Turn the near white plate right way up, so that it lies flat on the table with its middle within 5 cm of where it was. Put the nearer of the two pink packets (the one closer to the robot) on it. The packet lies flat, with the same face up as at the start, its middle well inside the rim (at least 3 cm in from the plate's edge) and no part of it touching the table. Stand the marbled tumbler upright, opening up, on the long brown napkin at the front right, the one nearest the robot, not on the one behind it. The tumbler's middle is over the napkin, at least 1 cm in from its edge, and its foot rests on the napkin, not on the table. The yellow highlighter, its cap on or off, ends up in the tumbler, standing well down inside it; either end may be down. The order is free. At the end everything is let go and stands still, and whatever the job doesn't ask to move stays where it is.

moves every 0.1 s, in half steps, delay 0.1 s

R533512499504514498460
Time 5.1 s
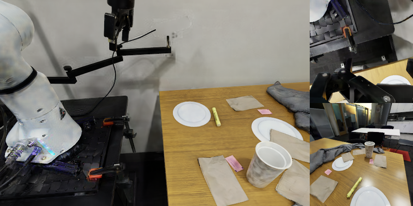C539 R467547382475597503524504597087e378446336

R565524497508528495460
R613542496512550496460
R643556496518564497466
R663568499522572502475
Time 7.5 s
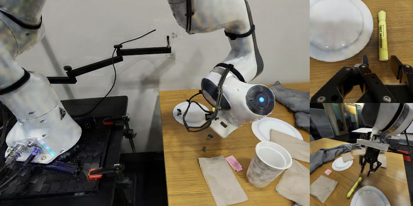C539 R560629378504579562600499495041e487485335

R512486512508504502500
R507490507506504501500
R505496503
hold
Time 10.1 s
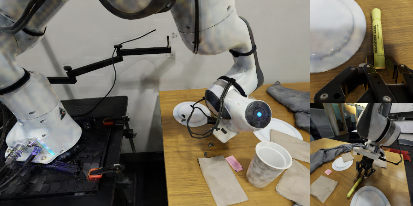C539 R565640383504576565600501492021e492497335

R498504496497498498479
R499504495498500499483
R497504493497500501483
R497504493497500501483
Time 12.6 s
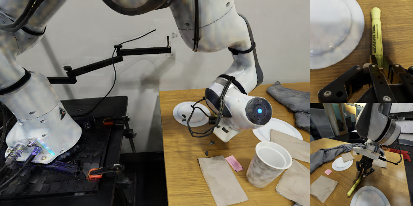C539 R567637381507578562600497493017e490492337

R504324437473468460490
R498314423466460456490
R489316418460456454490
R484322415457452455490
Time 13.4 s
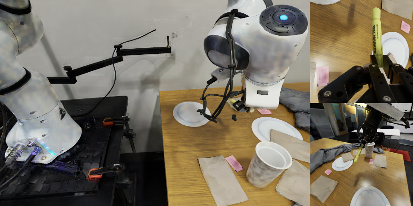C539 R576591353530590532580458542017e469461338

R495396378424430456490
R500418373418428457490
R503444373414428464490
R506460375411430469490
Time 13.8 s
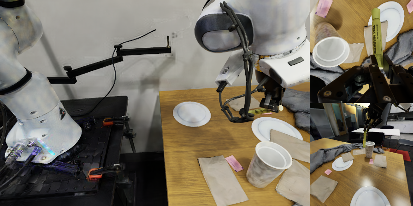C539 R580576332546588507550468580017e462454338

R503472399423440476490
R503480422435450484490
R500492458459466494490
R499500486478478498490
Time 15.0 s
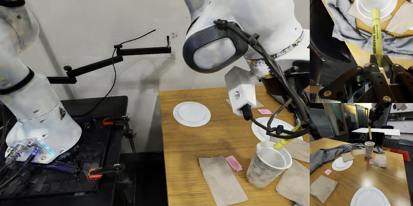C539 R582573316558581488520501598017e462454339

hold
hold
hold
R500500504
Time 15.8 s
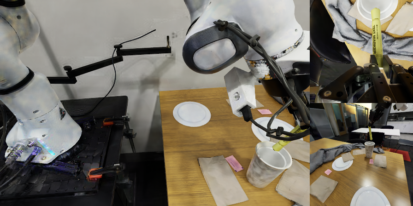C539 R581573316557581488520501598017e462454339

hold
hold
hold
hold
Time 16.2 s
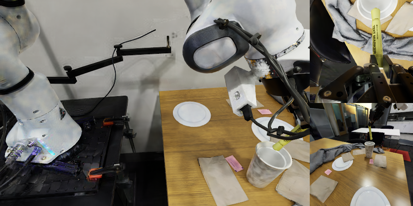C539 R581572316557581488520500598017e462454339

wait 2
R501534503
R502566504
R503598502
R508620498
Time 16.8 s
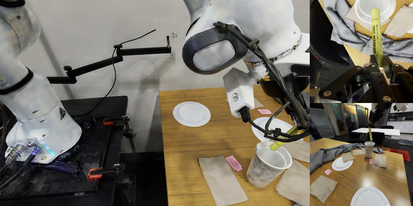C539 R580578318555583490519499598017e464457337

R514630497499502495490
R520632498497504493490
R524620498498504492490
R526608500498504492490
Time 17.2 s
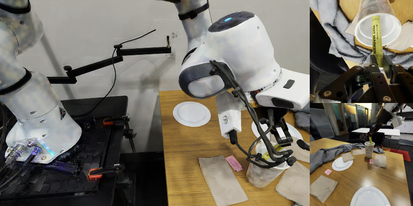C539 R579595318554583489519501598017e473465335

R526592500501504491490
R523578497501504491490
R521552496501504491490
R519530495501504491490
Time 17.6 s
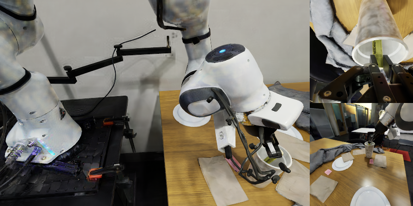C539 R579607318554583489518501598017e480473334

R518514497501504491490
R515506498501504491490
R513504498500506493514
R511506497500506493513
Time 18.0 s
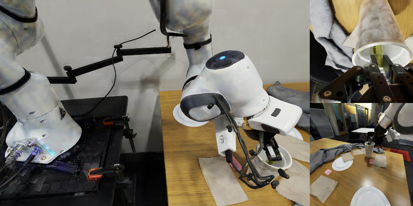C539 R581608318555583489519501598017e481475333

R510508499500504496513
R507510500499502497506
R504506500
hold
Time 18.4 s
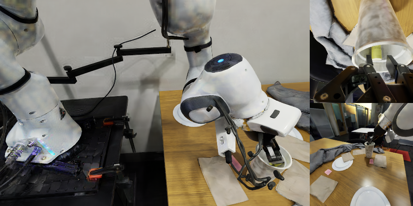C539 R582609318557581488520500598030e482476333

hold
hold
R498498496
R497498498
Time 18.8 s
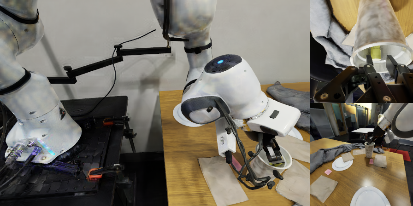C539 R582609318557581488520500598029e483477334

hold
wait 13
R497468501503500511500
R497436501505500522500
R491400515501494540510
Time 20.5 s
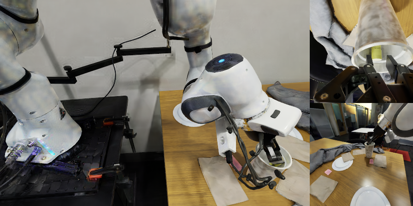C539 R581608317554584489520501598029e480473336

R488374530497488555510
R482398557492478568508
R476438577489470575500
R481500566489470568500
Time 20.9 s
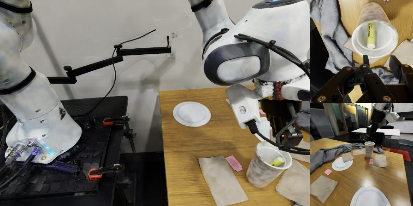C539 R577591324524597490508508599039e472464345

R492546547490474559500
R507558519491482537500
R522554502493488519500
R527540498495492509500
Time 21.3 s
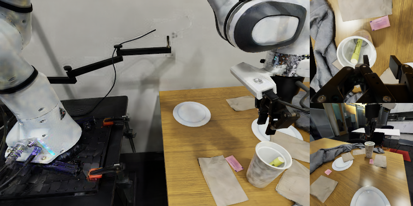C539 R573594330502599488498512599039e472464349

R524524498497492505500
R523514500498494503500
R521510501499494502500
R518510502
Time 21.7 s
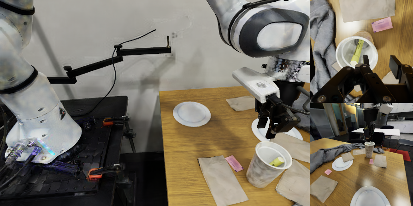C539 R575596330500599487496513599039e475467350

R512510500
R507508500
R503504502
hold
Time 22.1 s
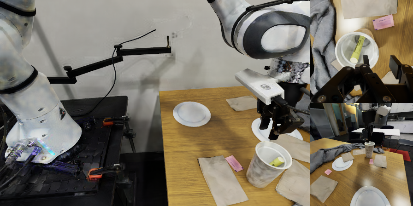C539 R576597329500599486494514599039e476469350

R498498503
R497498505
R497498505
R498498503
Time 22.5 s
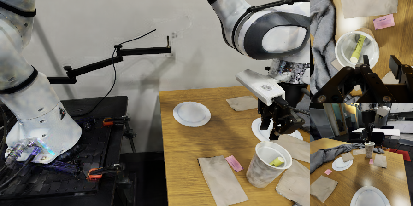C539 R576597329500599486494514599039e476470350

R496496502
R497496501
R497496501
R497496501
R501524498
R505554496
R508574495
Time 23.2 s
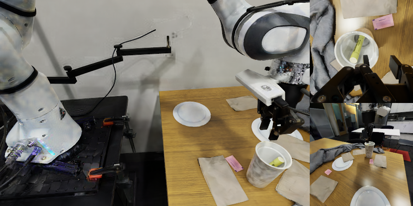C539 R576598329500599487494513599039e477471349

R512588491
R520570494
R524548496
R524526498501500494460
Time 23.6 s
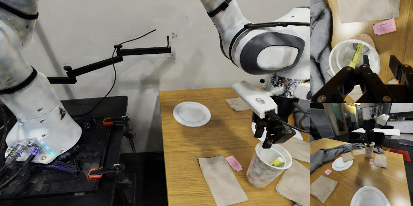C539 R575608328498599486494513599039e480474349

R522514499501500494460
R519510500501500494462
R513512501500500496472
R509512501499500497481
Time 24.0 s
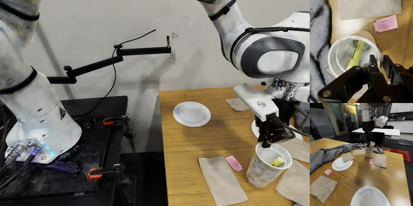C539 R577608328500599487494513599009e481476349

R504508500501500498490
R500506500500500500493
R500506500500500500493
R498506499500500500493
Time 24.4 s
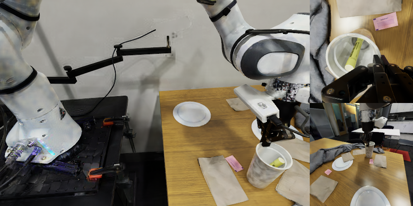C539 R578608329500599487494513599006e481476349

R498506499
R498506499
R498506499
R498506499
R498486499
R498464499
R498446499
R498426499
R498428499
R494432499
R487442499
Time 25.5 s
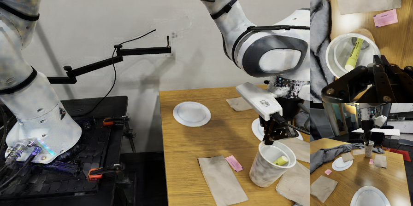C539 R580605329502599488494512599006e481475349

R484452500
R482456498
R484460500
R487468499
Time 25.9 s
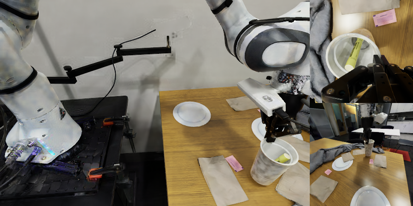C539 R579602329501599488495512599006e479473349

R488482497
R490494496
R493504496
R499506497
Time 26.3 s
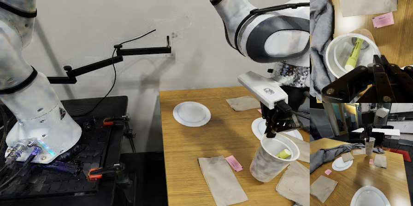C539 R577599329500599488494512599006e477471348

R504506498
R507502500
R507502500
R509502501
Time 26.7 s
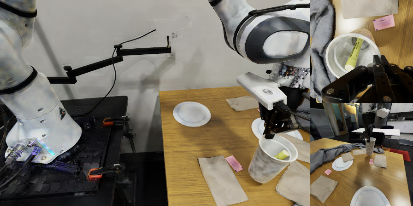C539 R577599329500599487494512599006e477470348

R509502501
R509502501
R507502500
R507502500
R470502491
R433502483
R390502473
R356496468
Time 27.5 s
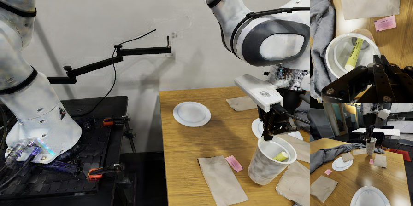C539 R573601326500599487494513599006e475468348

R340494470
R335492474
R374510488
R412530498
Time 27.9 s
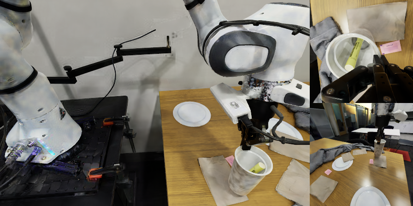C539 R554603321500599486495514599006e470462346

R451532503
R475530503
R488518504
R493512503
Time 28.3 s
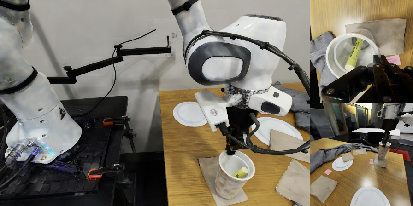C539 R548607321500599486495514599006e468460346

R495506501
R495504501
R495504501503498499529
R495504501503498499529
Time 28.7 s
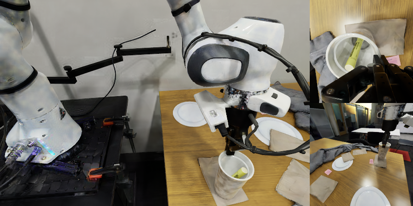C539 R548607321500599486495514599007e468460346

R495504501503498499529
R492504502502500501520
R490504501502500501511
R492504502
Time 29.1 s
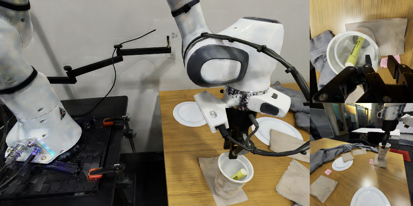C539 R548607321500599486494514599036e468460346

R495502504
hold
hold
hold
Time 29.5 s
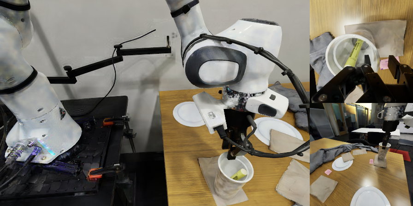C539 R547608321500599487494513599035e468460346

hold
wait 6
R498466499
R498432499
R499410509504514498500
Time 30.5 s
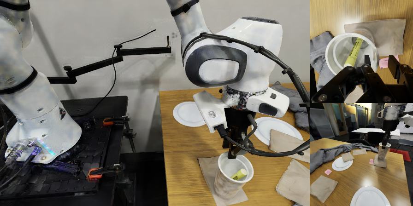C539 R549605322502599487494513599035e466458345

R494400517507528497500
R493428545516568493540
R491460572525602490540
R494490590533626492540
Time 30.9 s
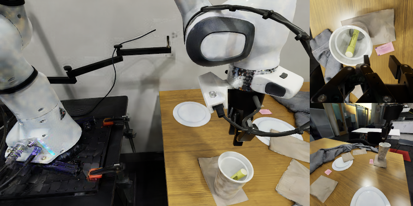C539 R550593327505600494521504598047e460453345

R497508597536636494540
R503514595540640499532
R506514593541642502523
R504518589542642507515
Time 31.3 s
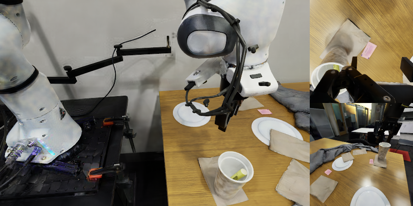C539 R550594342510599512578485560081e458452347

R502524585544642513506
R493534585546640521500
R488542582550638526500
R481552577552636534500
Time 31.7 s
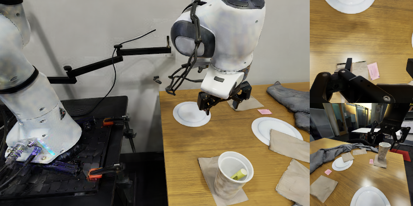C539 R549596357517594528598486490087e459453349

R474560573554636538500
R467568569556632546500
R461574568559630550500
R454580568562624556500
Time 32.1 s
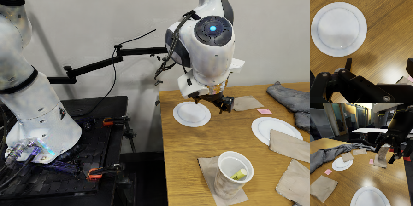C539 R543604368523588542570515430087e462456350

R451582573567622560500
R451582573571616564500
R452580571573612568500
R461570560566594561500
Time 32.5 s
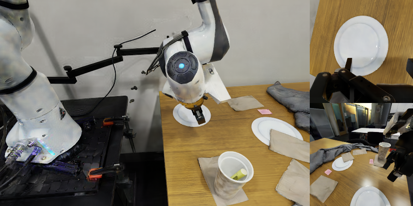C539 R533615379528579555510555417087e468460349

R469560551555578555500
R486540534538552537500
R498524522524530522500
R508512514514516511500
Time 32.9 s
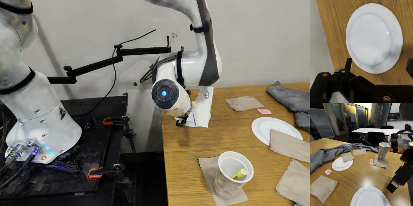C539 R528622384530572562474569432087e473465347

R510506511509510508500
R510504511509506505500
R510504511507504504500
R509506508505502503500
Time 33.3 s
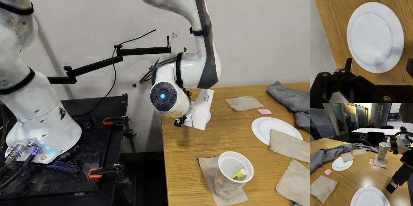C539 R528621385531571563470570435087e474466347

R507508504
R503508502
R502506501
hold
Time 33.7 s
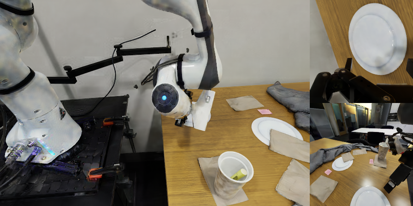C539 R529622385531571563469571437087e474467347

hold
hold
R496498500
R497498498
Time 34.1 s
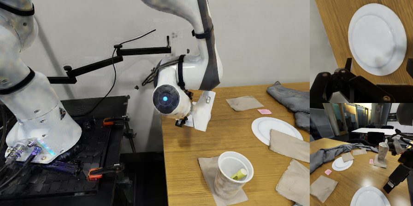C539 R530623385531571564469571436087e475467347

hold
hold
hold
hold
